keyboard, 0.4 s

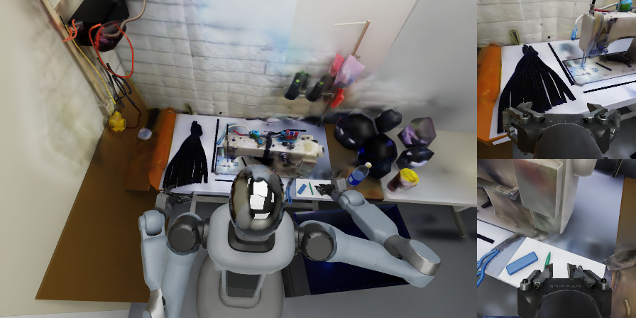R 473 1289 575, -20 78 59, 95 0 33, 26. L -249 1189 511, 27 59 76, 94 1 -34, 103. Camera 1329, 2 87 50, 100 -2 0

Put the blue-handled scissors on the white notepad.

R> a53 f2 s5 k5 e14 l1 z9
